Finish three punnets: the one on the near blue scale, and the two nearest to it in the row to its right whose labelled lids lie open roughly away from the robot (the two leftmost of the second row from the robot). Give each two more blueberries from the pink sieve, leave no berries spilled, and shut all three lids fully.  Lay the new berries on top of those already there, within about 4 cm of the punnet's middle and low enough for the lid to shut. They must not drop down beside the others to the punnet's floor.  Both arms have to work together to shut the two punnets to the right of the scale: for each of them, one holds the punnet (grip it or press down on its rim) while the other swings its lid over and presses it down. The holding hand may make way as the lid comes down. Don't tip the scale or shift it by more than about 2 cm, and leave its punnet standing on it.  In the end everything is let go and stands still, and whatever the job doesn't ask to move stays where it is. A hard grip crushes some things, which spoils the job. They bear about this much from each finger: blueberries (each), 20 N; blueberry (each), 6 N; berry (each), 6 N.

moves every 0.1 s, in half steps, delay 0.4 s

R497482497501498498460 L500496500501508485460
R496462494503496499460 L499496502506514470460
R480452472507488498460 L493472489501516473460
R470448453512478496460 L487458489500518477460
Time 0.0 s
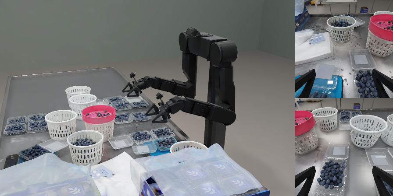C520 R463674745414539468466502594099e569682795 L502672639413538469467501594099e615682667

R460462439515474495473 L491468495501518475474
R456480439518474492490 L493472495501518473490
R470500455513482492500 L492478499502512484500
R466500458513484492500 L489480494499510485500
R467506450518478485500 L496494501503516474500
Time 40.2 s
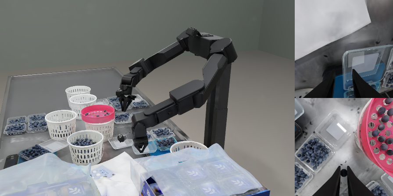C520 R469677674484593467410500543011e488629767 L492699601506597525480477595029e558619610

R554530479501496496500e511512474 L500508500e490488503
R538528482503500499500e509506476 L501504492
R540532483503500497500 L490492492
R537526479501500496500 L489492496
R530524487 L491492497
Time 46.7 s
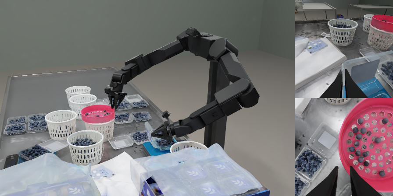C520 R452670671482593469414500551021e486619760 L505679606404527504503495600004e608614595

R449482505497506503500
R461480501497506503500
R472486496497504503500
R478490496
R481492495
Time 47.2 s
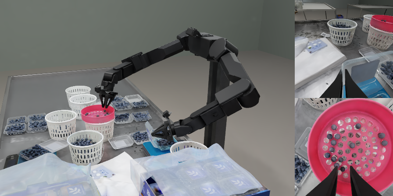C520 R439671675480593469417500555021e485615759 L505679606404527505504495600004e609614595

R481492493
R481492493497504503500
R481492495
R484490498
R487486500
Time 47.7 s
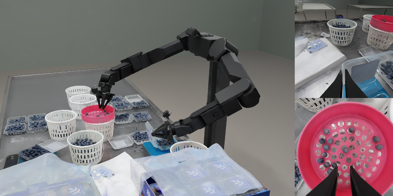C520 R435673675479593469417500556021e485614756 L506679606404527505504495600004e609614595

R490484498
R490482498
R490482498
R490482498
R492484497
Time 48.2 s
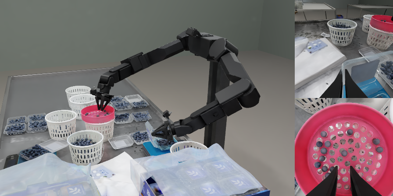C520 R433674674478592469418500557021e486614754 L506679606404527505504495600004e609614595

R494488498
R496494499
R498496499
hold
hold
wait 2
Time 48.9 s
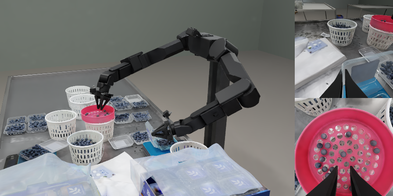C520 R433673674477592468418500558021e486614754 L506679606404527505504495600004e609614595

R496508492500500500509 L500500500500500500517
R492518487500500500509 L500500500500500500517
R492526482500500500505 L513492498497502490510
R488530485 L528486499495506479500
R487530495 L531468503493510472500
R486528503504504499500 L523458508492510469500
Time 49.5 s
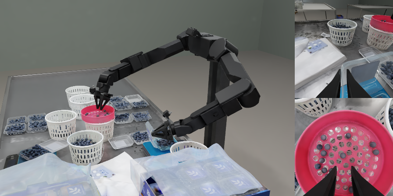C520 R432673673477592467418500557027e486613753 L506678606404527505504495600014e610613595

R489526507 L507446522492512474500
R491522507 L504452531495512473500
R494516506 L500452530496512471500
R494512504 L498450529494512470500
R495508507 L490452522493510472500
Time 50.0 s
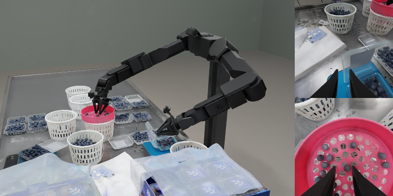C520 R430678668478591465417501556029e489612743 L513676606414551507508499600019e615605594

R497506508 L484454522495510473500
R498504506 L461466520496510475481
R498506506 L439478527497512478481
R497506508502500501482 L414496526499512474494
R498504506502502501482 L407504511496510471500
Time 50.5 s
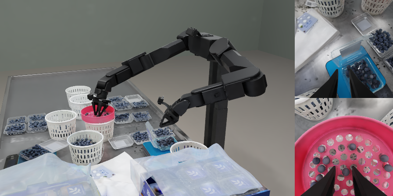C520 R430680668478591466418501557029e491611738 L517669610437577509517502598019e615599593

R499502504502500501491 L406508500494506470500
L415516501495506468500e377530523
R505480508 L440534502497504478500e409530522
R511458517 L457546501500500489500
R528440512496496501500 L492544497498498493500
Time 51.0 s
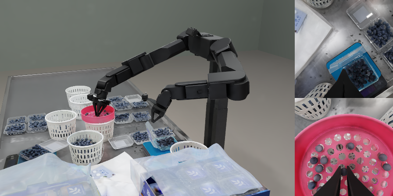C520 R429680669477592467418500558010e491611739 L505666614462592509528502596000e599603593

R544440507494496498500 L513544498
R554456486492490497500 L523542508
R566478475495494496500 L535528515
R582492472498500495500 L542504513
R585498471498496495500 L545498510
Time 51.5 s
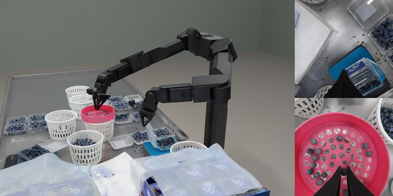C520 R429672675474593472421496561010e487611749 L496673614475597507531501595000e584608596

R578506477 L544502514
R575512480499500496500 L540504519
R585518478 L543504518
R567518480501498496500 L531504513
R567524480 L531506513
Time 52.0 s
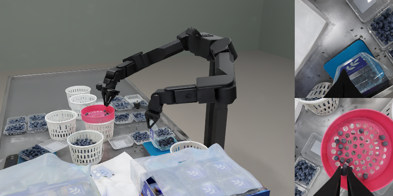C520 R443666670476593471421499561010e486614756 L503675616476597507531501595000e589608595

R574530478501500496500 L532510516
R591540471502498494500 L544512514
R575534474499494496500 L535510510
R570532477499496496500 L532512512
R567538484 L532516516
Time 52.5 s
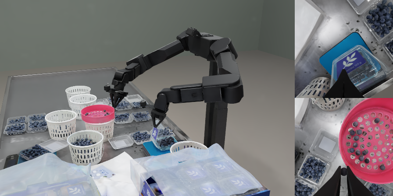C520 R455668668475593473424499565010e487619756 L511675618476597507531501595000e595607594

R584550479502498494500e520526475 L542520513
R574538478503496492500e515516476 L533518510
R567530480502496494500 L533522510
R567536484499502496500 L533528514
R585552482502500494500 L543534511e523508500
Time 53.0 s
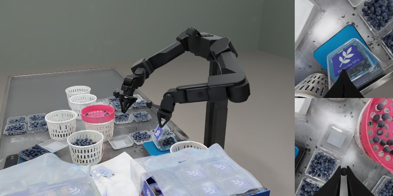C520 R469675664476594475426499567010e490625752 L518676620476597508531500595000e601606593

R574540482502496494500 L533528510e518508502
R561538478 L530528511
R552548480501500496500 L526528510
R552552487503502492500e524524475 L531532507
R533554486 L529536508
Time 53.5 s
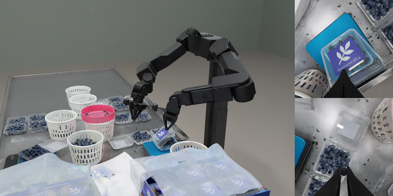C520 R483684661478595478427499568010e495631746 L526681621478597507531500595000e606605593

R503554492 L526540510
R497546503503504497500 L528546510
R509530505504504495500 L519540505
R511510500 L508536501
R511508498 L506540500
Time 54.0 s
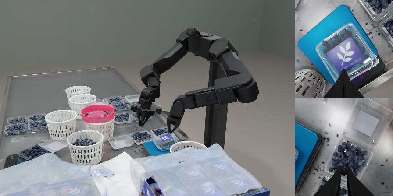C520 R491691656478595476426500567010e499635741 L530686622475597507531501595000e608607593

R509508499 L507542498
R509508499 L505544504
R509508499 L502536507
R508506501 L503526510
R504504501 L500518506
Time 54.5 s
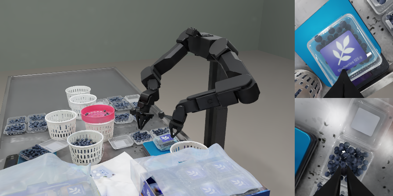C520 R490695656478595478427499568010e500636740 L533692622475597507531501595000e609608594

L500516506
L500502506
L500488506
L497474508
L495466509
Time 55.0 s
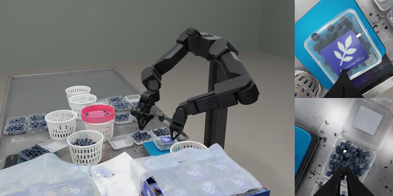C520 R492696656479595478427500568010e501637740 L533695622476597507531501595000e608609594

L491464507
L491464497
L491468497
L491468497
L490468498
L489468496
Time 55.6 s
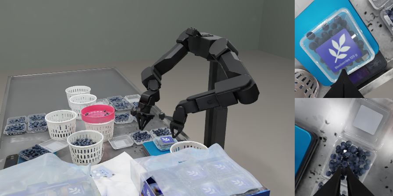C520 R492696656479595478427500568010e501637740 L535692624479597508532499595000e608608594

L489472496
L490478498
L492482499
L492484497
L491484497
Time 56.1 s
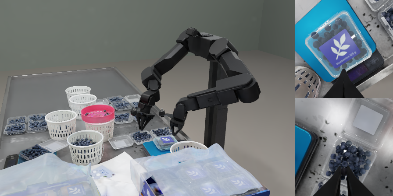C520 R492696656479595478427500568010e501637740 L535689624479597508532499595000e609607594

L492484497
L494488498
L498494499
L498496499
L498496499
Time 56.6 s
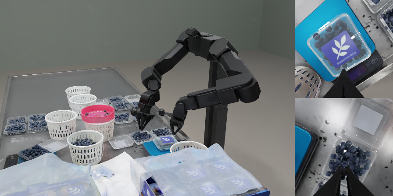C520 R492696656479595478427500568010e501637740 L534688623478597508532499595000e610606593

hold
hold
hold
R497508497
R495516496
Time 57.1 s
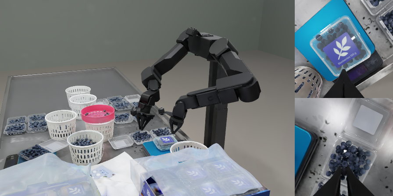C520 R492696656479595478427500568010e501637740 L533686623477597508532500595000e610606593

R491524495
R495524492
R495522490
R495520492
R496516494
R496512492
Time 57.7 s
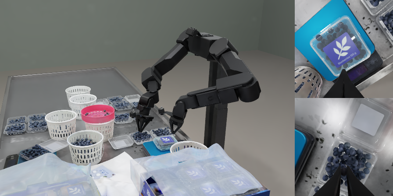C520 R490700656479595478427499568010e502638740 L533686623477597508532500595000e610606593

R498506493
R500502494
R500500494
R502498494
R502496494498500499512
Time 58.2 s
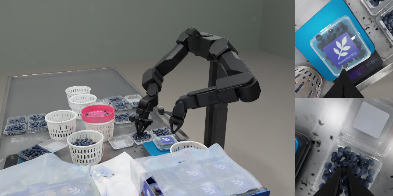C520 R489705655479595479427499568010e504639738 L533686623477597508532500595000e610606593

R503496492498500499512
R502496494498500499507
R504496495
hold
hold
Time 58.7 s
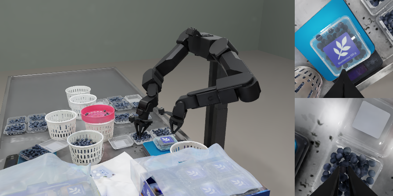C520 R489705655479595479427499568018e504639738 L533686623477597508532500595000e610606593

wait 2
R505480504501492504500
R509462510501484509500
R506456513499476515479 L489502500502498501524
R490462522500474517479 L480504503503494499524
R485474524503470520492 L464506506503490499518
R489480519502466524500 L452512510504490499500
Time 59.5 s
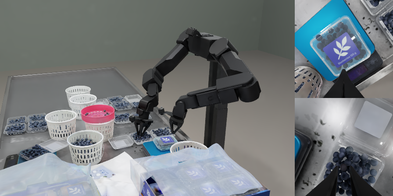C520 R491704654480595478426500567021e503639738 L533686623477597508532500595000e610606593

R494484517502464524500 L438516518505488498500
R491486520504464525500 L434516512505484498500
R487486523504466525500 L425514513507484498500
R487488525503466522500 L426516511506482496500
R489490526503464522500 L423518513505480498500
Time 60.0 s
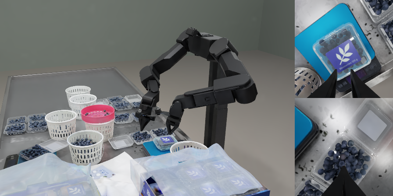C520 R493699658474593473412489547000e498636745 L528686624479597508524498597023e606608594

R488490528504466523500 L424518517508482496500
R489490526504466523500 L426518516508482496500
R491490524502464524500e481478529 L421516512505480498500e434542529
R490492526504466523500e481478529 L425516513506480496500e435540532
R491496531505468521500 L424520515506480496500
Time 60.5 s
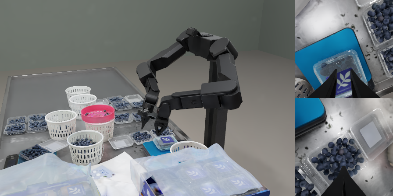C520 R493698662469588465405474518000e494632750 L513688626480598509509493599023e592616597

R489492526503466522500 L429522515506480496500
R489490526503464522500 L426516511506480496500
R487492529504466523500 L426516516506480494500
R489494530504466523500 L424518515506480496500
R490494526504466523500 L430524517508480496500
